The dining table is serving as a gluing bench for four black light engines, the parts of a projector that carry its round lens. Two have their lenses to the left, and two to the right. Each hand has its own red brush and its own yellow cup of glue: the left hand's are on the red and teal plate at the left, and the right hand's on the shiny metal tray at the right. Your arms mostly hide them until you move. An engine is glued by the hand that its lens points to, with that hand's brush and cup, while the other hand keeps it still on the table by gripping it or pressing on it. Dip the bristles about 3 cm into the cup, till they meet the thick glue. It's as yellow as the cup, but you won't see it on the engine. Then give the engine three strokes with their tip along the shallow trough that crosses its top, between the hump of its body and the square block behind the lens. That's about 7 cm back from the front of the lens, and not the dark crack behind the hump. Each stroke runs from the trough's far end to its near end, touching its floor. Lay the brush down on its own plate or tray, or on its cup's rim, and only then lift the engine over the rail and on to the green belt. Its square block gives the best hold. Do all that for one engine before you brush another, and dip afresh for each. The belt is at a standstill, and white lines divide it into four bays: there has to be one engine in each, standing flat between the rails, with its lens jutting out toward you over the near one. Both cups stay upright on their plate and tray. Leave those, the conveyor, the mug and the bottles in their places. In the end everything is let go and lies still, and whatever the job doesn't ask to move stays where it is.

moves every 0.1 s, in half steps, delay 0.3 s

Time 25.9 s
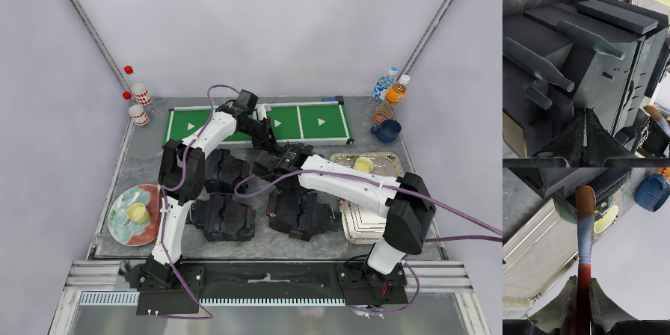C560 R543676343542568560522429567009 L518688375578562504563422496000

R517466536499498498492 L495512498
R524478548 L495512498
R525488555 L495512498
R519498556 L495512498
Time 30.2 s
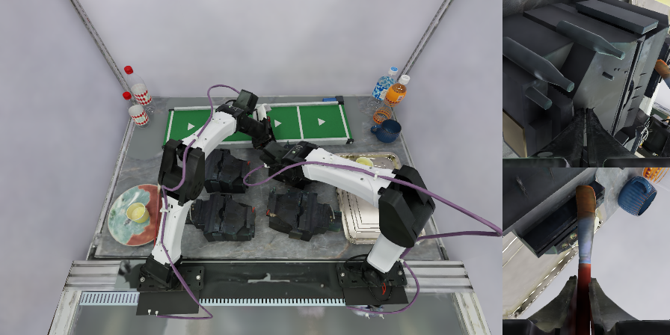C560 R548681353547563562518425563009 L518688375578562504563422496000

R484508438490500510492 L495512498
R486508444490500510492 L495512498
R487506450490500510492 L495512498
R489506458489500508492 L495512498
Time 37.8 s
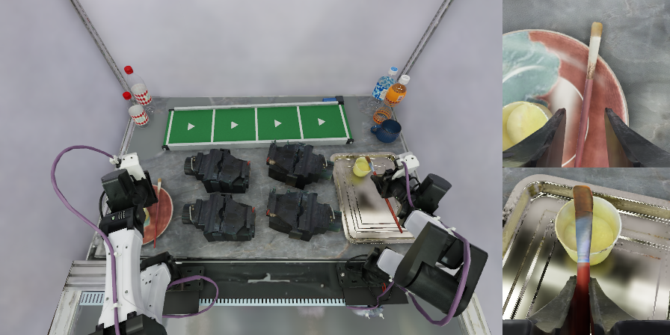C560 R595695353478534592597502522009 L411683336483560578597497523027

L501502497
L500502496
L498502496
L498504496
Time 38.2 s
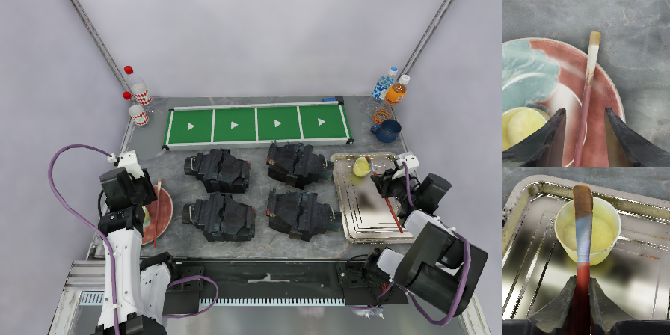C560 R595695353478534592597502522008 L411682337483559579597496524027

L498504496
L498504496
L498502496
L501504497
R503504501501502497492 L501504497
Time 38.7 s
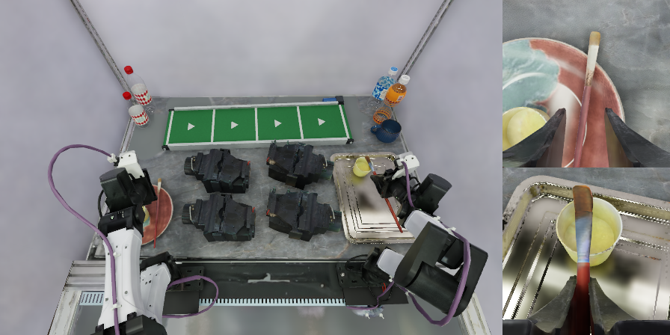C560 R595695353478533592597502523008 L411682337483559579597496524027

R505506502504504495492 L501504497
R505514502503506496492 L498504496
R504524500502506499492 L501504497
R503532496500506500492 L501504497
R503534496
R504530495499506498492
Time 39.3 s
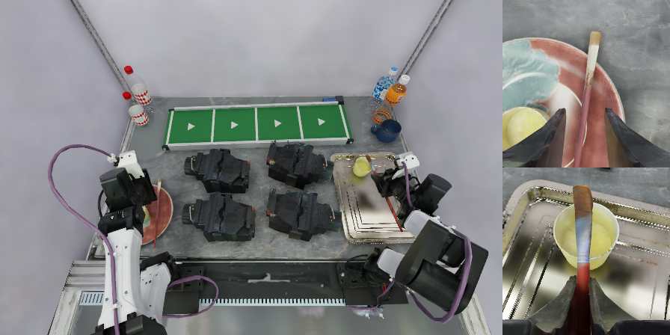C560 R595695354478531592597501523008 L411682337483559579597496524027

R505528497497504499492
R505524497496504497492
R504522495496504497492
R502516495
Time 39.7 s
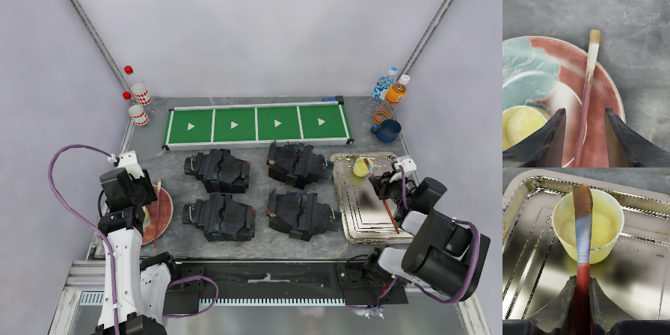C560 R595699354478532592597502522008 L411682337483560578597496524027

R502512495
R501514493496504497514
R501514493496504497512
R501514493496504497510
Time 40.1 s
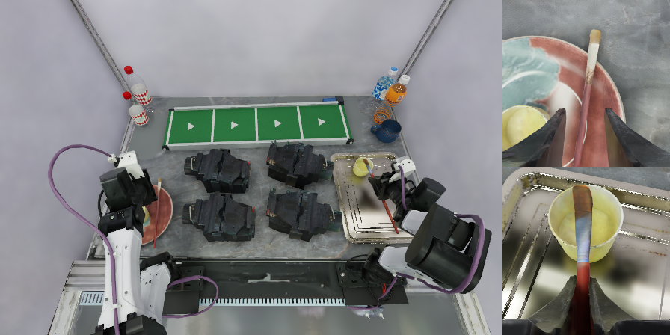C560 R595701354478532592597502522008 L411682337483560578597496524027

R501512493
R500508496
R502504499
R498506496496500502500
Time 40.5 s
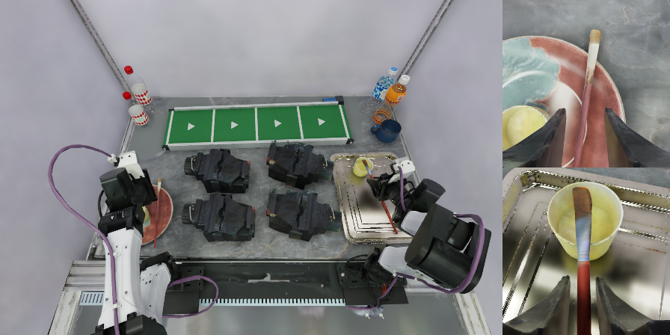C560 R595702353480533592598502521019 L411682337483560578597496524027

R497508495491500505500
R500488500492500507500
R503468505492498507500
R502420512495494498500
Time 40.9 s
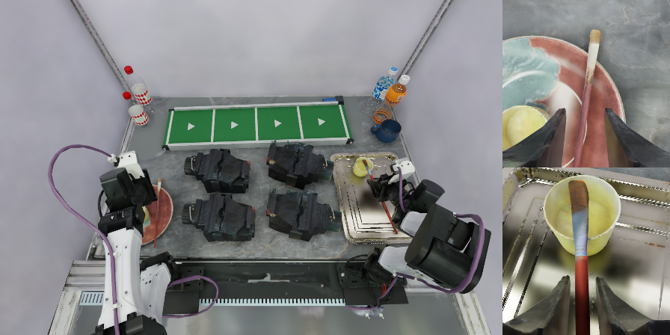C560 R595702353481534592598502520019 L411682337483560578597496524027

R501380518498488492500
R480358513493474479500
R457364501483462473500
R409392495468444465515
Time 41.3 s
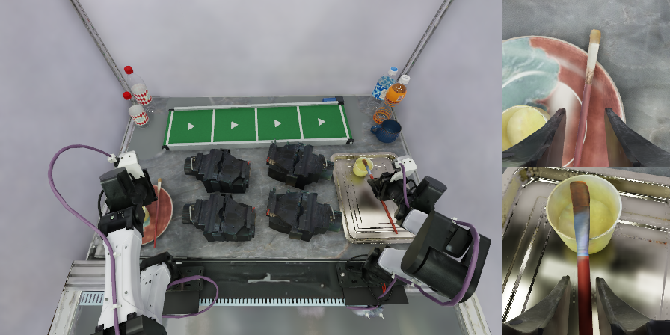C560 R597695354481535591598502520019 L411682337483560578597496524027

R380418488457432459515
R348442485450422454528
R340460482446420452518
R342492481445420453529
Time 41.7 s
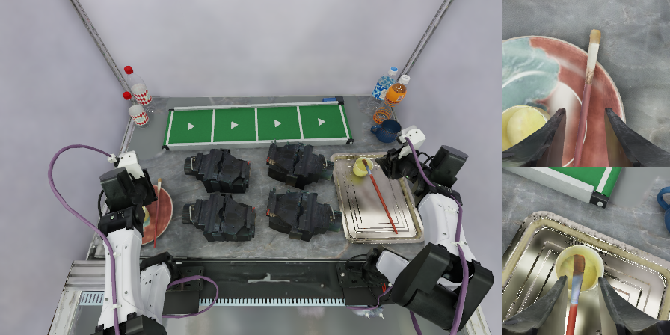C560 R588670359467542585589484542033 L411682337483560578597496524027

R348512480445422453518
R377554478449436460529
R400580479453446464518
R443584474466466475512
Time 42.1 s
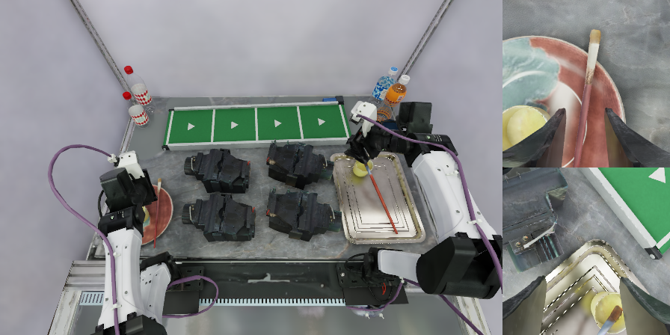C560 R560664362448566554557480579067 L411682337483560578597496524027

R469566480480480484500
R484536488493492492500
R485526490498496496500
R485522490
